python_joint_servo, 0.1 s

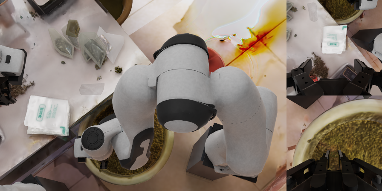R joints 1 29 14 -141 -34 167 -20, 107 68 402, 1 0 -100, 98 -22 1, 17. L joints 28 -43 17 -150 11 108 33, 313 256 763, -1 -2 -100, -95 30 1, 85. Camera -106 -25 1648, 31 -9 -95, -27 -96 0
right.servo_j([0.013, 0.508, 0.249, -2.464, -0.592, 2.920, -0.357])
right.gripper.move(0.017)
left.servo_j([0.486, -0.742, 0.291, -2.624, 0.186, 1.894, 0.573])
left.gripper.move(0.085)

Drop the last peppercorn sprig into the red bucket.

right.servo_j([0.007, 0.503, 0.250, -2.468, -0.592, 2.921, -0.362])
